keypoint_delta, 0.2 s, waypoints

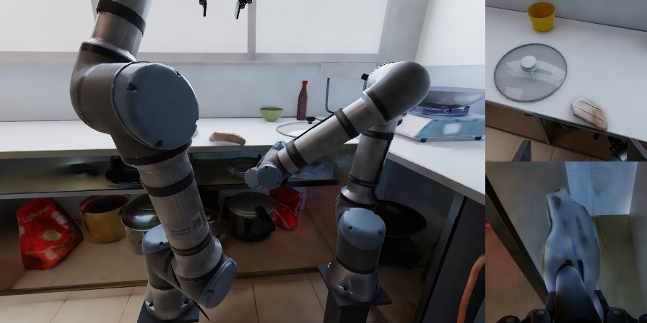R 212 425 1024, 56 23 80, 14 -97 18, 39. L -61 -138 760, -23 77 60, 94 0 35, 88. Camera 935, 0 35 94, 100 0 0

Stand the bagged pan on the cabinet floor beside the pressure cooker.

R496499489506462507496538493 L500500500496500498504500502
